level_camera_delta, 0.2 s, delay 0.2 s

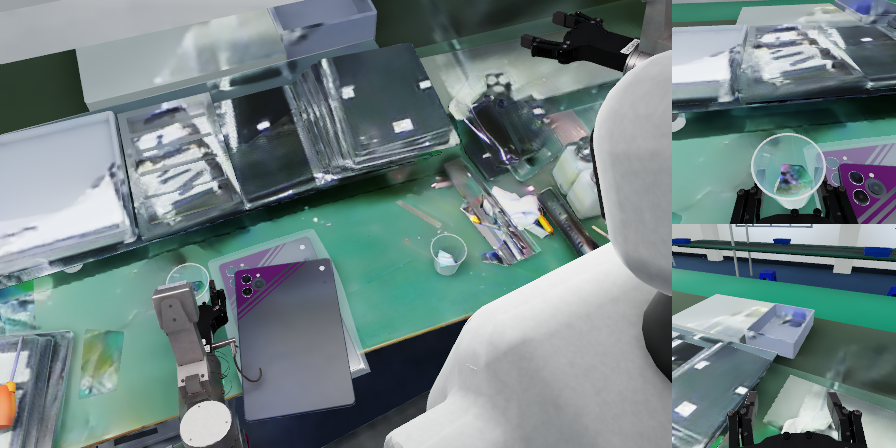R 311 569 687, -65 26 71, 74 2 67, 70. L -217 793 361, -24 35 91, 97 -1 26, 50. Camera 846, 0 85 52, 100 0 0

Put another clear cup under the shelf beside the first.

L436505510500491501498
